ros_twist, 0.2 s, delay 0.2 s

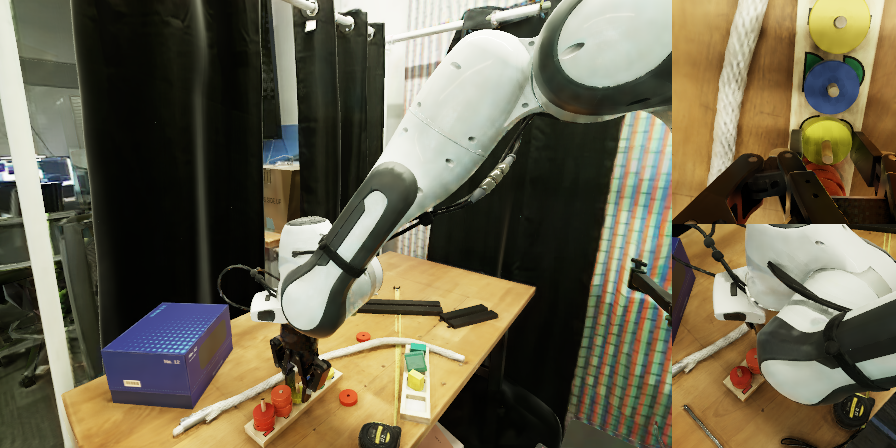R 577 167 30, 7 2 -100, -98 -16 -7, 36. Camera 125 470 495, 72 -65 -24, -68 -74 -2

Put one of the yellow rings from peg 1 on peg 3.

twist: {linear: {x: 0.005, y: 0.001, z: -0.016}, angular: {x: -0.02, y: 0.08, z: -0.01}}
gripper: {position: 0.025}
